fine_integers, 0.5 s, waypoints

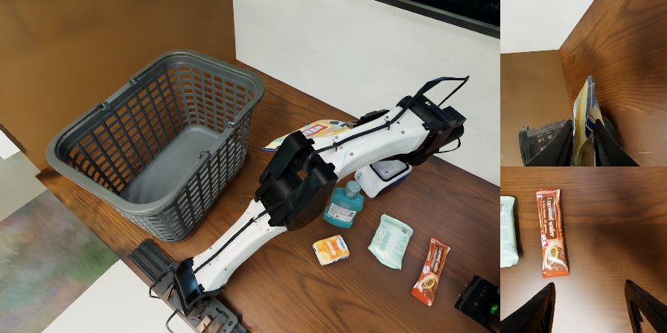R 329 -195 130, 51 -2 -86, -2 -100 0, 56. L 488 183 219, 41 75 -52, -25 -46 -85, 17. Camera -38 61 727, 46 37 -80, 63 -78 0
32852,-19466,12981,30195,-311,8284,5596,48762,18256,21946,-20701,5240,-2990,1729

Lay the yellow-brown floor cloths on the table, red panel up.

32836,-19472,13003,30188,-317,8297,5572,49233,24114,12869,-22205,335,-2577,0
